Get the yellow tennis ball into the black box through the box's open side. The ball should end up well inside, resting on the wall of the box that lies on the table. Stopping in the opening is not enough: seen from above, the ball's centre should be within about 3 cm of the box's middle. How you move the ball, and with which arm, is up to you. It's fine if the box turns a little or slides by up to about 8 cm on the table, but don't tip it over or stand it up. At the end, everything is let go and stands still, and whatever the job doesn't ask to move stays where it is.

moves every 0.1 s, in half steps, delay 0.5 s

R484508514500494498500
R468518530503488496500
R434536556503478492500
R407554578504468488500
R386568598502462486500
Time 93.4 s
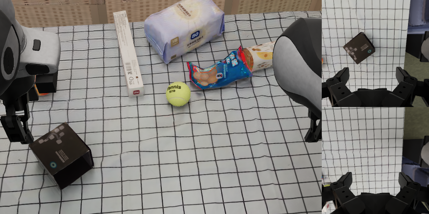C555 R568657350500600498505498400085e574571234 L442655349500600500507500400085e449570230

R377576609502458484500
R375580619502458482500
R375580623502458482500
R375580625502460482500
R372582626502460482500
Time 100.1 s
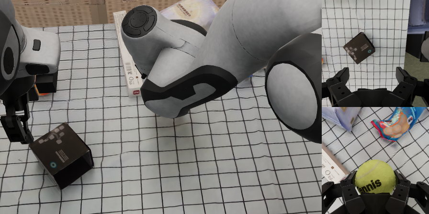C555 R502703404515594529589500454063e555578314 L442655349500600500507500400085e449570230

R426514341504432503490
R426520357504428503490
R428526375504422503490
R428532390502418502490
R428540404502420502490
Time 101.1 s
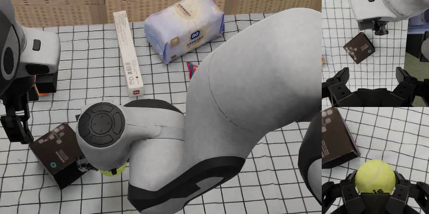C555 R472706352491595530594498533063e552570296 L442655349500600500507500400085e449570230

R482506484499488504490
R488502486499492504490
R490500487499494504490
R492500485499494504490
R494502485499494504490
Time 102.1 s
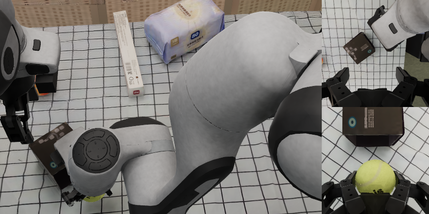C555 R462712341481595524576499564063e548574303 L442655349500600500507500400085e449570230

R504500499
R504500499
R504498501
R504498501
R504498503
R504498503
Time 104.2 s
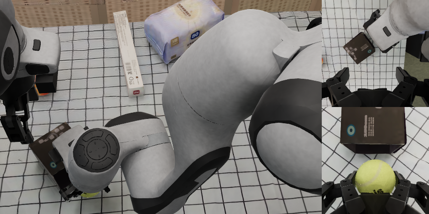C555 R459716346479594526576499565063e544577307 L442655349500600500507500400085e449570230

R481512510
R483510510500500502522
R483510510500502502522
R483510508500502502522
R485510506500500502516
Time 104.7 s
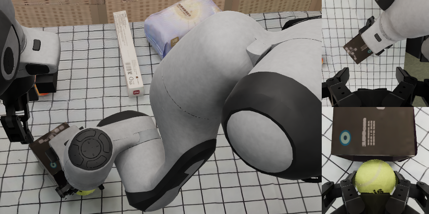C555 R455722349478594526576500565063e540582312 L442655349500600500507500400085e449570230

R490510503500500500507
R494508501
R498504502
hold
R504496501
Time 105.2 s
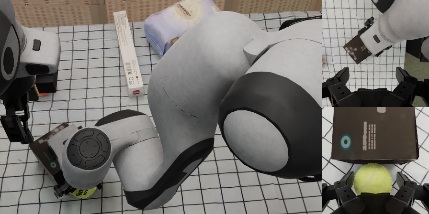C555 R454722350478594526576500565081e539583313 L442655349500600500507500400085e449570230

R504496501
R504496501
R504496501
R504496501
R504496501
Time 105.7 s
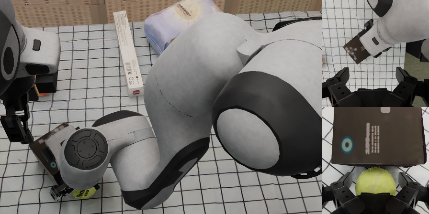C555 R452724350478594526576500565085e538585314 L442655349500600500507500400085e449570230

R504496501
R504496501
R504496501
R504496501
R504496501
R504496499
R504498499
R504500497
R504500497
R504500497
R503500496
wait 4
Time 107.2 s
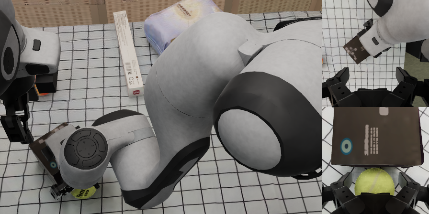C555 R453723350478594526576500565085e538584314 L442655349500600500507500400085e449570230

R512502483
R527502465
R541504447
R553502434
R548498440498500502480
R541496449497498504480
R524492469497498506460
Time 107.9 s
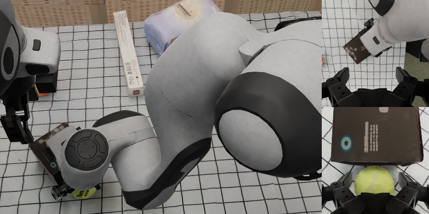C555 R454723349478594526576499565085e539584313 L442655349500600500507500400085e449570230

R512494485497500506468
R496496499497500506467
R487498508497500506476
R473500521497498506481
R462500531499498508490
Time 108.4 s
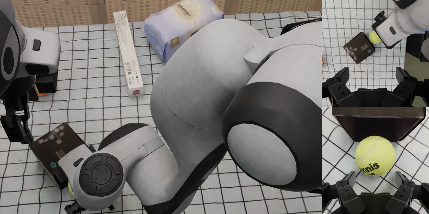C555 R462725340480594527576498565068e540580309 L442655349500600500507500400085e449570230

R450502544501498508492
R443506549501498508495
R441514551499496508492
R439520552499496506500
R439524552499494506491
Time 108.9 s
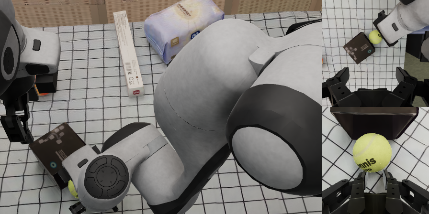C555 R463723340479594528576498564028e540579308 L442655349500600500507500400085e449570230

R438524554499494504495
R452526542497494504500
R464526528
R476524515
R481522510
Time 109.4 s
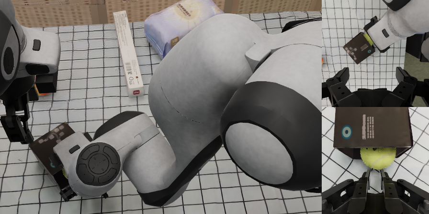C555 R455721349475592532577499564017e539581310 L442655349500600500507500400085e449570230

R483518508
R485516506
R490512503
R492506501
R496502499
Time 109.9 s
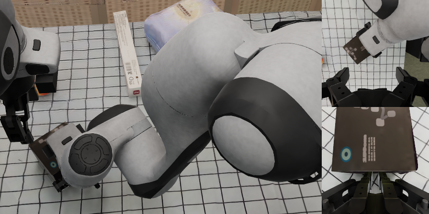C555 R451722354474591532577499564012e537585313 L442655349500600500507500400085e449570230

R498496498
R500496498
R502494498
R502496498
R502496498
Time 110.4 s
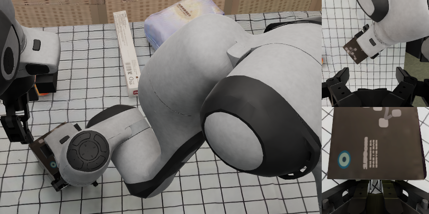C555 R449724355474592530576500565012e536587315 L442655349500600500507500400085e449570230

R502496498
R504496499
R504496501
R504496501
R514494488500502498509
R523492475500502498509
R545484451497502496526
R563478432495502493520
R575464419495502493540
R580452414495502493537
R570448425495502493540
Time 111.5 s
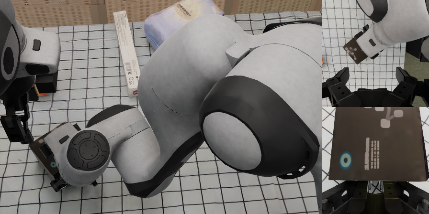C555 R449724354473592530575501566018e536587315 L442655349500600500507500400085e449570230

R563448438497502494536
R550462460499500496527
R539478477501500496519
R530492488499500496510
R521500491
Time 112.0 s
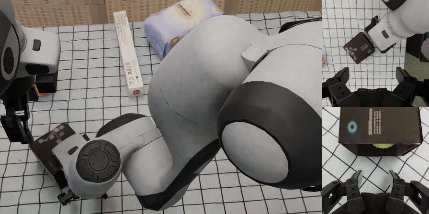C555 R457721344475593527576501566054e539581309 L442655349500600500507500400085e449570230

R515504492
R513504492
R513502494
R508500497
R504498501
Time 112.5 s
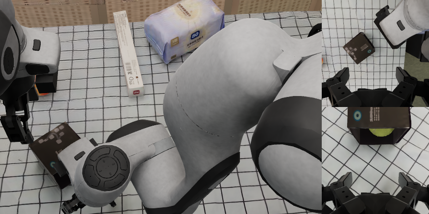C555 R462715338477594527576501565085e544574302 L442655349500600500507500400085e449570230

R502498502
hold
hold
hold
hold
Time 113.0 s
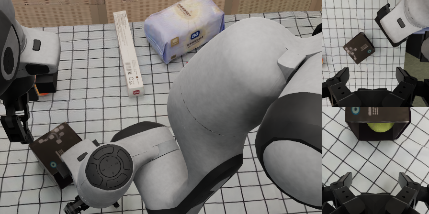C555 R464716337477594525576501565085e545574302 L442655349500600500507500400085e449570230

hold
hold
hold
hold
hold
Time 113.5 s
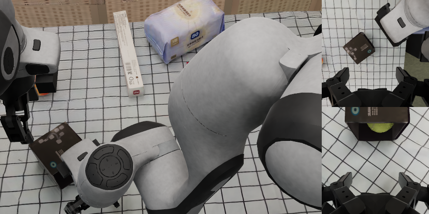C555 R464715337478594525576500565085e546574302 L442655349500600500507500400085e449570230

hold
hold
hold
hold
hold
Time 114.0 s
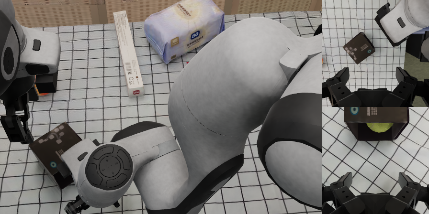C555 R464715337478594525576500565085e546574302 L442655349500600500507500400085e449570230

hold
hold
hold
hold
hold
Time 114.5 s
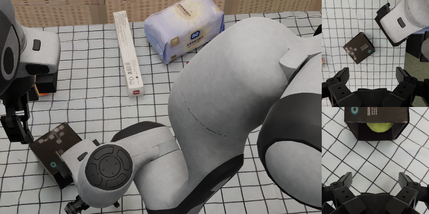C555 R464715337478594525576500565085e546574302 L442655349500600500507500400085e449570230

done
